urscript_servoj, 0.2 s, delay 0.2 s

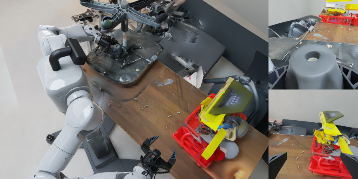R joints 18 64 -20 -123 55 8 51, 258 -420 331, 89 36 -29, 38 -92 2, 90. L joints 103 -25 -81 -74 -51 -17 -55, 404 359 140, 60 -71 -37, -76 -64 0, 61. Camera 6 -584 1216, 26 47 -84, 88 -48 0
servoj([0.3072, 1.1173, -0.3440, -2.1387, 0.9603, 0.1473, 0.8851]) # right
rq_move(1) # right
servoj([1.7978, -0.4312, -1.4083, -1.2878, -0.8910, -0.2969, -0.9561]) # left
rq_move(80) # left

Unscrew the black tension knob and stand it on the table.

servoj([2.2407, -0.3929, -1.6475, -1.6179, -0.9763, -0.2513, -0.4584]) # left
rq_move(89) # left
